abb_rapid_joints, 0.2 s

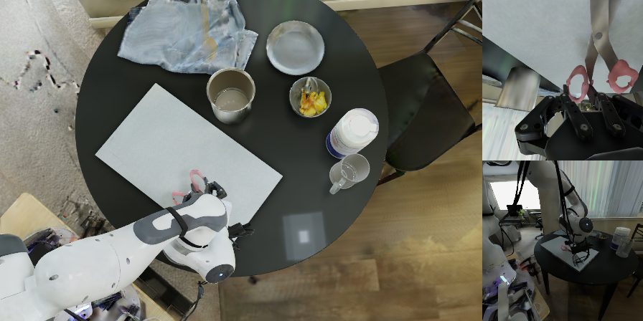R joints -32 15 3 -134 68 127 -149, 507 -114 117, 41 61 -68, -89 44 -14, 39. Camera 455 -314 1327, 15 12 -98, 63 -78 0
MoveAbsJ [-32.1,14.6,3.0,-134.1,68.0,127.3,-149.2], vmax, fine, tool0;
g_MoveTo 39.1;

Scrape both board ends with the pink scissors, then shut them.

MoveAbsJ [-31.3,19.9,3.4,-127.1,63.6,123.7,-149.9], vmax, fine, tool0;
g_MoveTo 0.5;
